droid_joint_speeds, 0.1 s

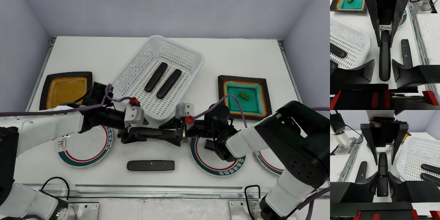R joints 33 107 28 69 -51 -9, 247 7 89, 9 99 -12, 100 -9 0, 31. L joints -21 95 44 -8 59 55, 259 65 77, -5 -89 -44, -100 7 -1, 55. Camera 1 5 707, 47 -1 -88, -2 -100 1

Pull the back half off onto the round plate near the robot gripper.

[0.00, 0.01, -0.01, 0.01, 0.00, 0.00, 0.77, 0.10, 0.22, -0.25, 0.90, 0.36, -0.38, 0.35]
